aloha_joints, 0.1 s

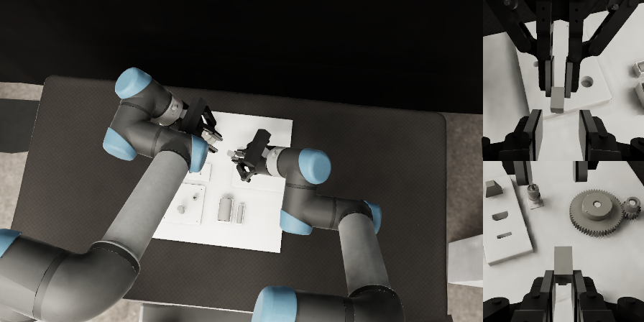R joints -181 -61 112 -155 -50 -67, 602 35 89, 20 64 -74, 95 -31 -1, 11. L joints -191 -60 93 -120 -130 95, 617 103 143, -16 -62 -76, -97 25 -1, 26. Camera 246 -26 1381, 26 4 -97, 13 -99 0
[-3.339, -1.042, 1.620, -2.101, -2.270, 1.649, 0.30, -3.160, -1.058, 1.949, -2.714, -0.867, -1.175, 0.13]

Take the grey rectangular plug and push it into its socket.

[-3.339, -1.042, 1.620, -2.101, -2.270, 1.649, 0.31, -3.165, -1.066, 1.941, -2.675, -0.822, -1.242, 0.00]
